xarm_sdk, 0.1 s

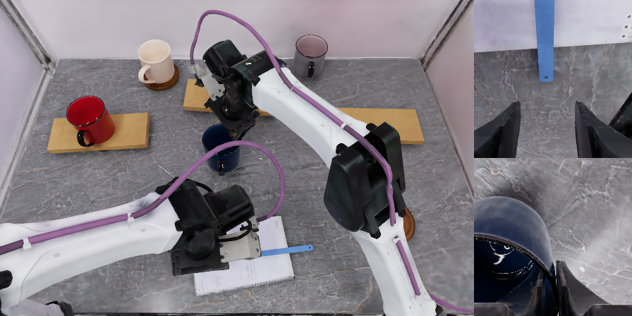R 424 5 79, 27 23 -93, 65 -76 0, 6. L 144 101 61, 0 1 -100, -99 -12 0, 36. Camera 1 -5 718, 49 0 -87, 0 -100 -1
right.set_servo_cartesian([424.2, 5.3, 79.3, 179.9, -21.0, 40.4])
right.set_gripper_position(65)
left.set_servo_cartesian([144.4, 101.2, 60.7, -179.8, 0.8, -83.2])
left.set_gripper_position(361)

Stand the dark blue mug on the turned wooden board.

right.set_servo_cartesian([433.3, 0.6, 135.3, 180.4, -24.8, 38.9])
right.set_gripper_position(0)
left.set_servo_cartesian([144.4, 101.1, 61.0, -179.8, 0.8, -83.2])
left.set_gripper_position(366)
